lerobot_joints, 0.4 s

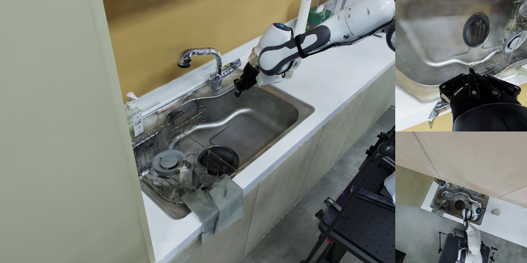R joints 8 26 2 -108 20 154 3, 707 136 356, 31 22 -92, 15 95 28, 0. Camera 46 1047 1169, 52 -52 -68, -71 -71 0
{"j1.pos": 8.0, "j2.pos": 25.5, "j3.pos": 1.7, "j4.pos": -108.0, "j5.pos": 20.1, "j6.pos": 154.2, "j7.pos": 3.4, "grip.pos": 0}

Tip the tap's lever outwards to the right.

{"j1.pos": 29.0, "j2.pos": 28.0, "j3.pos": -25.4, "j4.pos": -105.1, "j5.pos": -7.8, "j6.pos": 163.7, "j7.pos": 37.4, "grip.pos": 0}
